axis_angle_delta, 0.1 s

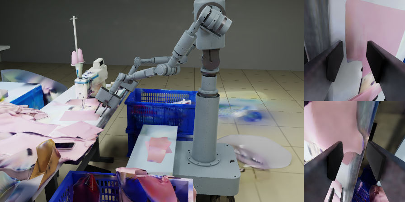R 633 -120 367, 50 8 -86, -85 -13 -50, 41. L 707 151 337, 54 6 -84, 84 9 54, 39. Base. Head 0 47. Camera 123 1910 1088, 11 -93 -34, -99 -12 0

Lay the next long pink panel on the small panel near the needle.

right position: 0.0 0.0 0.0; rotation: 0.50 -0.24 -0.83 0.1; gripper: 4.0
left position: -0.6 -0.1 0.3; rotation: -0.22 0.94 0.25 0.7; gripper: 4.0
base: 0.0 0.0 0.0
